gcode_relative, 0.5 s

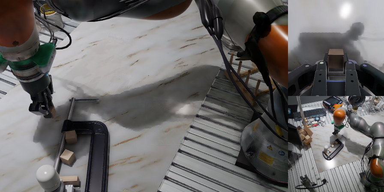R 633 184 45, 0 0 -100, 41 -91 0, 27. Camera 82 549 750, 34 -57 -75, -89 -46 -5

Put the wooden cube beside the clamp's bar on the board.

G91 G1 X-1.2 Y-1.4 Z9.8 A0.0 B0.1 C0.0 S0.0
